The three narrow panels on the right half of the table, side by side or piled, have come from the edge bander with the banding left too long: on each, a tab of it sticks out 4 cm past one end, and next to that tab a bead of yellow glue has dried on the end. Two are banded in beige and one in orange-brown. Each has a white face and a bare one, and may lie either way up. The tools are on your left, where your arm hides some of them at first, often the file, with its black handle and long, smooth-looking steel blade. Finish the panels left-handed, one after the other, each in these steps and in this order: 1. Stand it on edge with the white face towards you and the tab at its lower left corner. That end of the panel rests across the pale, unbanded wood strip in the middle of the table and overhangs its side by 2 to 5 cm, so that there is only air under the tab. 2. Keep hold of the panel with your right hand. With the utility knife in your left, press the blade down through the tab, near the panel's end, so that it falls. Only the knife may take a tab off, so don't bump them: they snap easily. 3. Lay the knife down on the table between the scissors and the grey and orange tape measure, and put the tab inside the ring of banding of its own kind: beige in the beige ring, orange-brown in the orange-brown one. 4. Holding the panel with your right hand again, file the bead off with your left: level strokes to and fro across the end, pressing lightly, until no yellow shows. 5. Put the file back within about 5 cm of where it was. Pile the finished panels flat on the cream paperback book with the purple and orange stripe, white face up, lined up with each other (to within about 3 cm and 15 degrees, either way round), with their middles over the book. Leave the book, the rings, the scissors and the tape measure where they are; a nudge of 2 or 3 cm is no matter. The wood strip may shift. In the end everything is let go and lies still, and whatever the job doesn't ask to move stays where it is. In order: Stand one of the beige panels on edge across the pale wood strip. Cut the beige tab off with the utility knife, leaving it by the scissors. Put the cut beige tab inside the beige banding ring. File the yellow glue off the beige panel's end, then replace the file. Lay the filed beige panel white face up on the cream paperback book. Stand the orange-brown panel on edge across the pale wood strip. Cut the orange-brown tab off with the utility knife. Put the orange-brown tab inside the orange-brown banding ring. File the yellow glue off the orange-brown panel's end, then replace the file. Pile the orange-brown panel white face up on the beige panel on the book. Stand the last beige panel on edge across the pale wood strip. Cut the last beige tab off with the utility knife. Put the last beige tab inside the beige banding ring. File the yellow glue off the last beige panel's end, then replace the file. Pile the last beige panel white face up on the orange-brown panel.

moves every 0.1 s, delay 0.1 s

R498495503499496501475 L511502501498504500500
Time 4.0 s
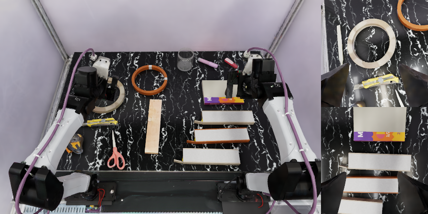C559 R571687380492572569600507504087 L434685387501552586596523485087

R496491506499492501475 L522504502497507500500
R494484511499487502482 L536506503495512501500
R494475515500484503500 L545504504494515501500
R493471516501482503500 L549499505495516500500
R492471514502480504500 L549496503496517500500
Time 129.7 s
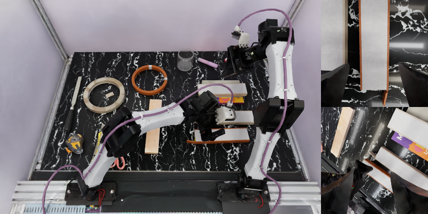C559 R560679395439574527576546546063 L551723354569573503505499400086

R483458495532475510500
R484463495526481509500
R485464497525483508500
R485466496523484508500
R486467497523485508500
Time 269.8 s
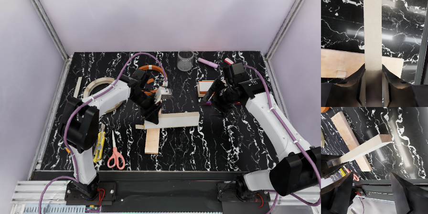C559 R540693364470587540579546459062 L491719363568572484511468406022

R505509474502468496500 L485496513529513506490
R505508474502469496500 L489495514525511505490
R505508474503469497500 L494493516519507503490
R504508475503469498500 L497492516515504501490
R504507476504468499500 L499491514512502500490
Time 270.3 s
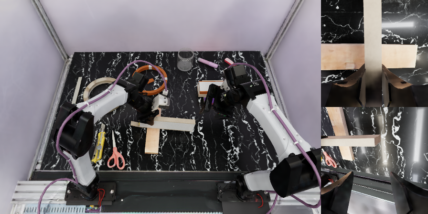C559 R541695358463587533590542490062 L487720363561578489498488401022

R504507477504468499500 L499491513511500500490
R503506477505468500500 L499491512510500500490
R503506477505469500500 L499490512510500500490
R502504480503477501500 L500490512509500500490
R501503482504477502500 L501492509506500500490
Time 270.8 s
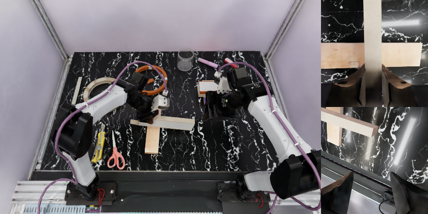C559 R542697354456586527589538524062 L486719364561579493497494400022

R501504482504476502500 L501497505503499500490
R501505481505473503500 L501499503
R501505480506471503500 L502499502
R500504481505474503500
R499502483505477503500
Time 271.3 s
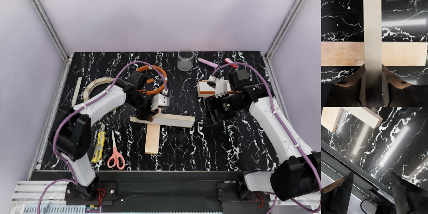C559 R543698352450584522580534550062 L486718366561579497497499400022

R499501485502484504500
R499501486499489504500
R499501487497494504500
R498501487496496504500
R498501487496497504500
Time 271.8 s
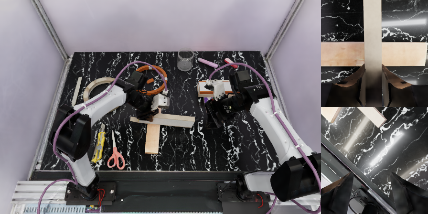C559 R544699351448583520571530563062 L486718366561579497497499400022

R498501487496497504500
R498501489496498503500
R498500492497499502500
R498500496
R499500498
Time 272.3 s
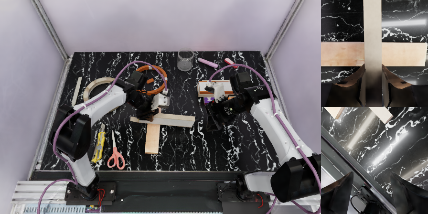C559 R543699348445582516569534564062 L486718366561579497497499400022

hold
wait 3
L499506500
L499511500
L499515501500501500490
L499520500
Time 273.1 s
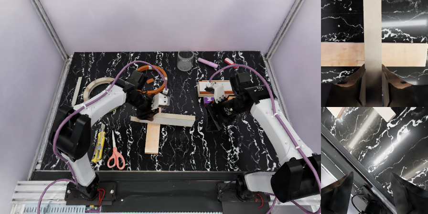C559 R543699348444582515569535564062 L487718367561579498497500400022

L497523498
L496524496497502502490
L496524495497502502490
L497523495497502502490
L497522495498502501490
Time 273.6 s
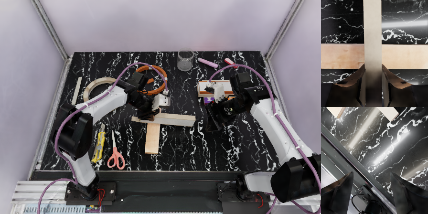C559 R543699348444582515569535564062 L487720368562579498497500400022

L496522494498502501490
L496522494498502501490
L496520494498502502490
L497517495498502501490
L497516494498502502490
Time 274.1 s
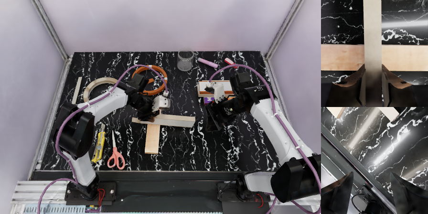C559 R543699348444582515569535563062 L487723368562579499497500400022

L496515494498502502490
L496515493497502502490
L495515494497501502490
L496514494497501502490
L497509495
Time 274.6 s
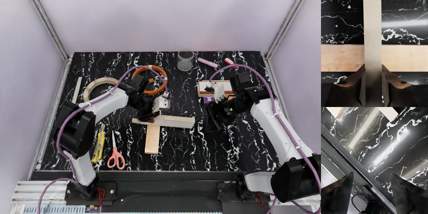C559 R543699348445582515569535563062 L487725367561579497497499400022

L499503498
L499501499
L499501498
L499501498
L499501498
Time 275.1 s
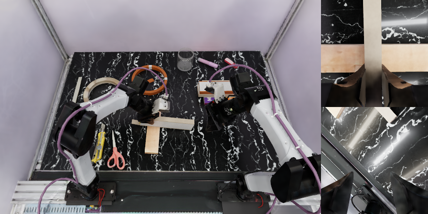C559 R543699348445582515569535563062 L487726367561579496496499400022

L499501498
L499501498
L499501498
L499501498
L499501498
L499501498
L499501499500500500540
L499501499500500500540
L499500499500500500538
hold
L499499502
L499499502
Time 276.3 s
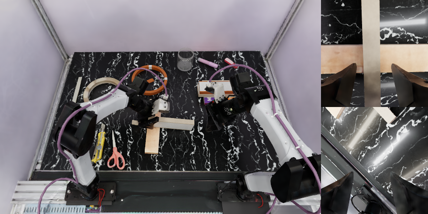C559 R543699348445582515569535563062 L487727366561579495495498400062

L499499502
L499499502
hold
L497491502
L494482502
L490468502
L487453503
L487445505
L486442501
L484446497
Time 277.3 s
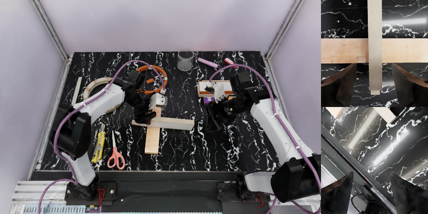C559 R543699348445582515569535563062 L484717368561579497496499400062

L484453494498500501500
R498501502501498500500 L477461491498493502500
R496501504502496501500 L470469489498487503500
R489503511506490501500 L462478487498480504500
R483506518509484502500 L457487487498475506500
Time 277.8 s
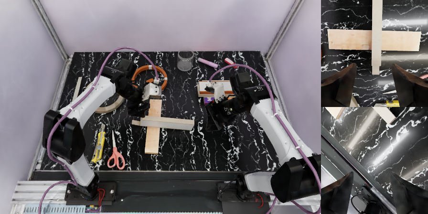C559 R543699348444582516569534564062 L478702368561579501501501400062

R474508523511478503500 L455499487497471507500
R469508527513474504500 L456504489497470507500
R465505529516473506500 L459504493499468506500
R463503529517472507500 L460502496501468505500
R462503527518472507500 L462502497503467504500
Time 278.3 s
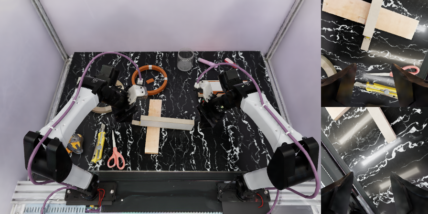C559 R535703355441580511552527581062 L463701361554583516530498405062

R460504526518472508500 L463503498504467503500
R458505524518472508500 L464505498504466502500
R457506523518473509500 L465506499504466502500
R456507522517474509500 L465506499504466501500
R456508520517474509500 L466507500505466501500
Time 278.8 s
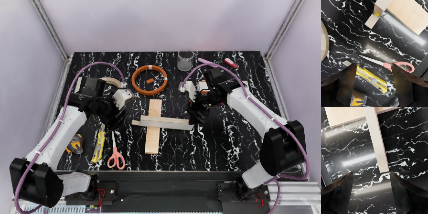C559 R523708362435575505524514596062 L450704356543584534560501420062

R460512515513480508500 L466507499506466500500
R464514511510485507500 L467508499506467499500
R475510507506491506500 L468508500507466498500
R483507504504494505500 L469509501507466498500
R491506501501496503500 L470509501508467498500
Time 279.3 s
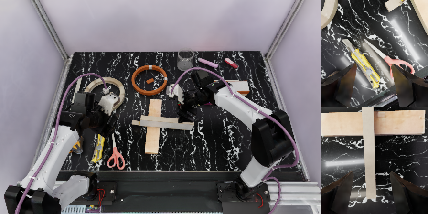C559 R512712367430571503506501600062 L439708351529582549584503446062

R494506498499496502500 L470509501508467497500
R495507495498496502500 L469509502509466497500
R495507495498496502500 L470509502510467496500
R495507495498496502500 L478505505508474497500
R496507495498497501500 L480505506508477498500
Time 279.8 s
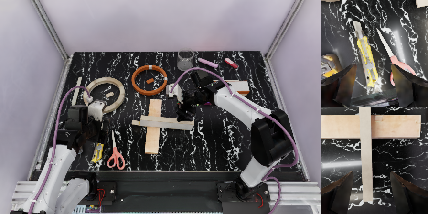C559 R511712368429570504505499600062 L431714347514578561597502476062

R497506495498498501500 L483505508507480498500
R498503497 L483508507507481499500
L484506506506483499500
L487502509507487500500
L489501510506490500500
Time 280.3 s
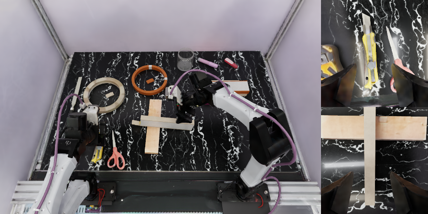C559 R510714367428569501502501600062 L427718346506575566600500492062

L491504509505491500500
L491504509504492501500
L492504509504493501500
L492500509505493501500
L493498509505494501500
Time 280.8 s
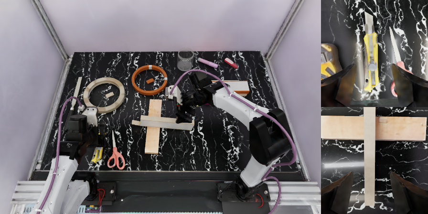C559 R510713367428569501502501600062 L427721346504575566600499495062

L492496508504494501500
L492495509504494501500
L493495508504494501500
L493495508504494501500
L494496507503495501500
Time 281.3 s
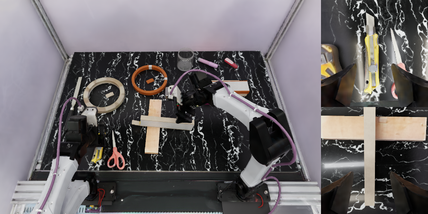C559 R510713367428569501502501600062 L426721347503574568600499497062

L496498505502496501500
L497499503
L499499501
hold
hold
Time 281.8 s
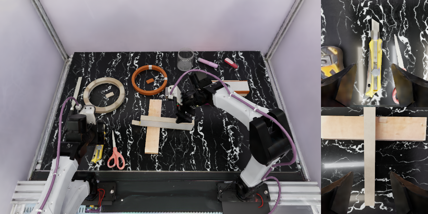C559 R510713367428569501502501600062 L424720348499571570600500501062

hold
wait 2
R498508499 L500510499
R495517498 L500520498
R492527497500501499500 L500530498
R490531497 L500529500
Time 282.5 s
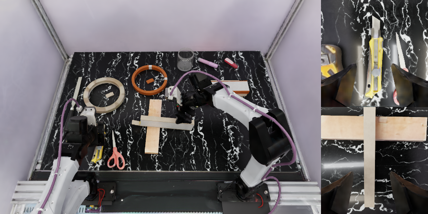C559 R509716367428569501502501600062 L424724347499573569600500502062

R490529500 L500523504
R492522503501503499500 L500515507504500500500
R493517505502503500500 L500511508504500500500
R494514505502503500500 L500509507503500500500
R495513504 L500508506503500500500
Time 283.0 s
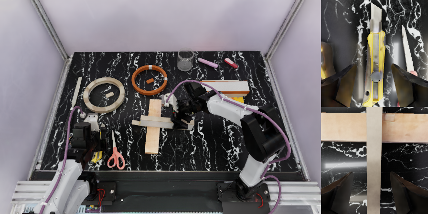C559 R506725365428569500502502600062 L424734346499573568600500502062

R496513503 L500507505
R496512503 L500506504
R497512502 L500506504
R497513502 L500506504
R498511501 L500504503
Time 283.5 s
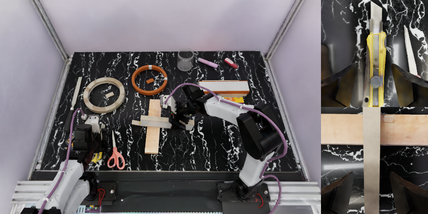C559 R505728366427569501503502600062 L424738347499572569600500502062

R499508501 L500502503
R500505501 L500499503
R501504501
R501504500
R501504500
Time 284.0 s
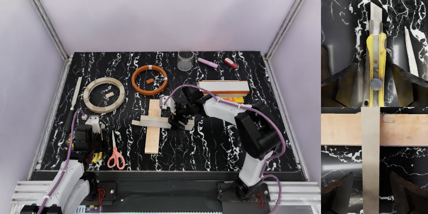C559 R504730366428569501503501600062 L424738348499571570600500502062

R501503500
hold
R500501500500500499460 L500501500500500500460
R500500500500500500460 L500501499500500500460
R500500500500499500460 L500500499500500500460
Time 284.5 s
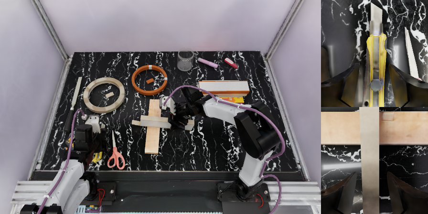C559 R504731366428570502504501600038 L424738348499571570600500502044

R500499500500499500476 L500500499500500500465
R500499500500499500479 L500501499499500500465
R500499500500499500479 L500502498499500500465
R500499500500500500479
hold
hold
L500502498
L500502499
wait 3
L500489499
L500477499
L501456499
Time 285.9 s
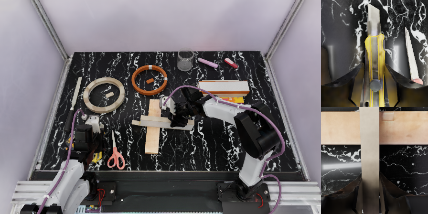C559 R504731366429570502504501600022 L424738347498572570600500502036

L501437501500500499490
L508436508502498492490
L514450508502496486490
L522473505499495480490
L527481506499494475490
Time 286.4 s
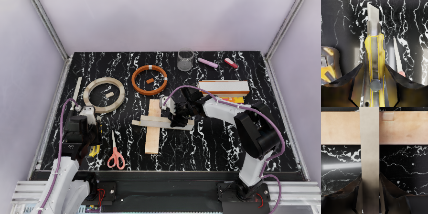C559 R504731366429570502504501600022 L426722349500571571600495505036

L530479510501494472490
L532473515503494470490
L533468518504493469490
L533464520505493469490
L533460522506493468490
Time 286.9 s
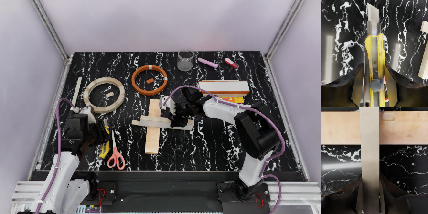C559 R504731366429570502504501600022 L434723348515575565593467516036

L532458522506493468490
L532457522505494468490
L531456521504494468490
L530454521503495468490
L529452520502495468490
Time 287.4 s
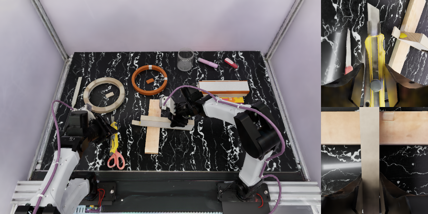C559 R504731366429570502504501600022 L444718351531570564575441529036

L528451519501496468490
L528450518501496469490
L527450516500497469490
L526449515499498469490
L525448513498499469490
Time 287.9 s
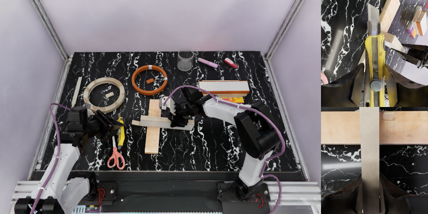C559 R504731366429570502504501600022 L452712354546563562549424541036

L523448512497499469490
L522450511497499470490
L521452511496500471490
L520464512499501477490
L519474512502502483490
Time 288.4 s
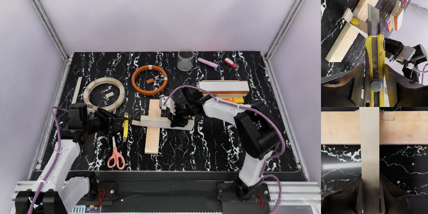C559 R504731366429570502504501600022 L458705356560555558522419554036

L517481511506503488490
L516487508506504491490
L512489505506504493490
L510489505506504495490
L509488505507504496490
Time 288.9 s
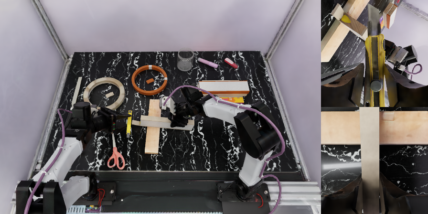C559 R504731366429570502504501600022 L461705358564550558513419557036

L510490505506504496490
L510493504506503497490
L509494505506503497490
L507491505506503498490
L504488506506502498490
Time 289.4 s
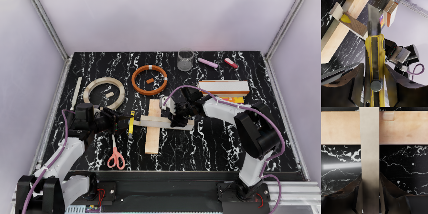C559 R504731366429570502504501600022 L464707359566549557512418556036

L503486506506502498490
L503486505507502498490
L503486505506502498490
L503486504506502498490
L503488503505502498490
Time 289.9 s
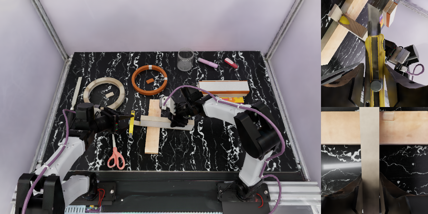C559 R504731366429570502504501600022 L464706359566548558512417555036

L503489502504502498490
L503491502503502499490
L502492501
L502494501
L501494501
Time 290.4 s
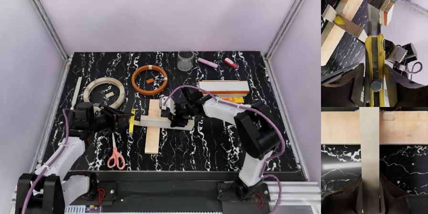C559 R504731366429570502504501600022 L464705360567546559512416552036

L501496500
hold
hold
hold
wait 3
L502504493501500500490
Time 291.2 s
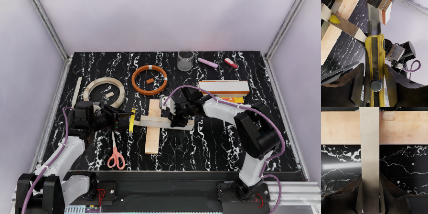C559 R504731366429570502504501600022 L465703360568545558512415551036

L504506487502501500490
L507514479503502499490
L507526474503502499490
L504533480
L500530489
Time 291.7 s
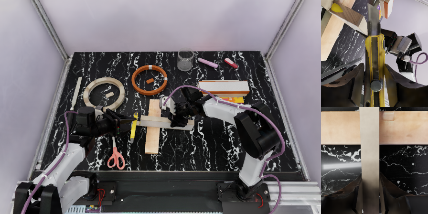C559 R504731366429570502504501600022 L468706353571542556513413548036

L498518499502497500490
L497511502502496500490
L497511503501496500490
L496513502500497501490
L496519501499497501490
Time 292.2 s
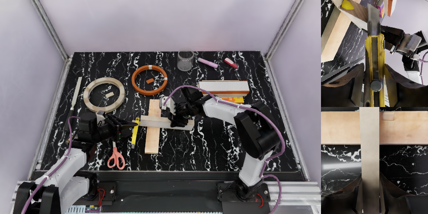C559 R504731366429570502504501600022 L468710352572541557513412546036

L495524501499497501490
L495528500499497501490
L495527500
L495520501
L495515502503497500490
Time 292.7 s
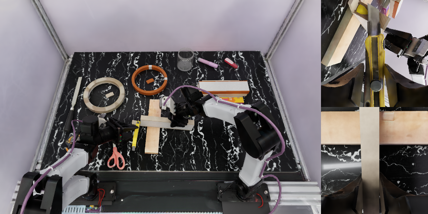C559 R504731366429570502504501600022 L468716351571543555513414549036

L495514502503497500490
L494515501502497500490
L494515500
L494514500
L495514499
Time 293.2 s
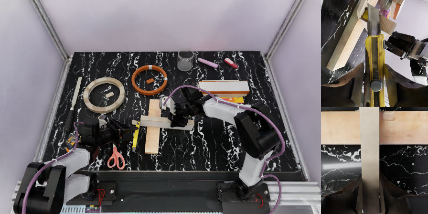C559 R504731366429570502504501600022 L468719352571542557513413548036

L495513499
L495510498
L495509497
L495509496
L495509496
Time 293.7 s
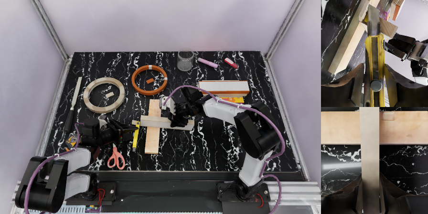C559 R504731366429570502504501600022 L468720353571541557512412547036

L495509496
L496508496
L498508497
L498507497497500501490
L499507497497500501490
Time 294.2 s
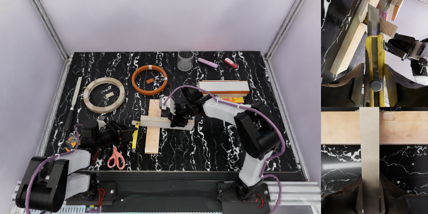C559 R504731366429570502504501600022 L467721352571539559511411545036

L499506497497500501490
L500503498
hold
L501497502
L501496503
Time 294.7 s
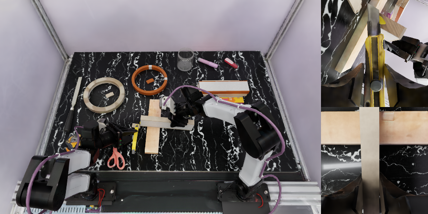C559 R504731366429570502504501600022 L466724351570542557512414549036

L501495503
L501495503
L501495503
L501495503
L501495503
L500488503
L499480503
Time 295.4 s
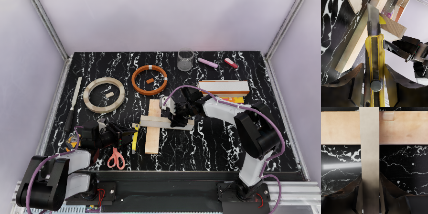C559 R504731366429570502504501600022 L466723351570542557512414549036

L497464503
L495456500
L490453497496500501490
L485456494493501502490
L484480492493501508490
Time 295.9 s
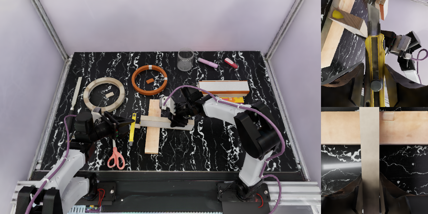C559 R504731366429570502504501600022 L465703355569535563512408538036

L485500491495502513490
L487521490499502518490
L485530492502502522490
L482530498507501525490
L479529501509500526490
